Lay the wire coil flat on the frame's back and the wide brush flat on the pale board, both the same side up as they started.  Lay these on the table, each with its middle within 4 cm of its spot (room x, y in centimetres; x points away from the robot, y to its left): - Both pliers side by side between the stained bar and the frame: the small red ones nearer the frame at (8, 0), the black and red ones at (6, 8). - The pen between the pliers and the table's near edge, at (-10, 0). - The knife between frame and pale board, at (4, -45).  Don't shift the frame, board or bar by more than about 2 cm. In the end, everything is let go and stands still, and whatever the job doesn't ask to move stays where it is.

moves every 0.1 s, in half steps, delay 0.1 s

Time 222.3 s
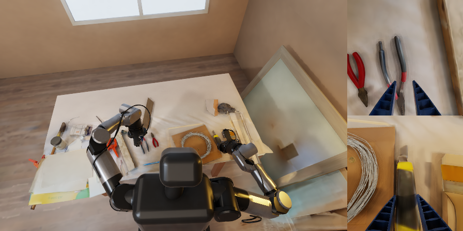C555 R575787387478577560594499535033e614735284 L437783387505598480403500476025e408694344

R498512500
R498510500500500502490
R500510500
R500510500
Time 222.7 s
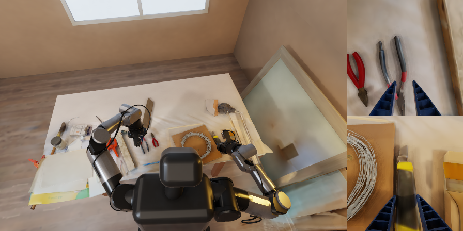C555 R575789387478577560594499535033e613736284 L437783387505598480403500476025e408694344

R500508500
hold
hold
hold
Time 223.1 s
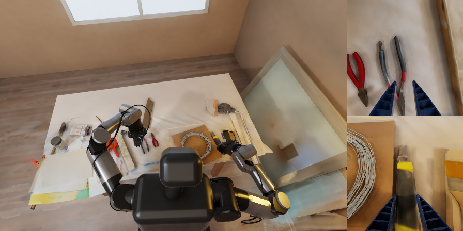C555 R575790387478577560594500535033e613737284 L437783387505598480403500476025e408694344

R500500502502500500514
R500500500502500500511
R500500498500500500509
hold
hold
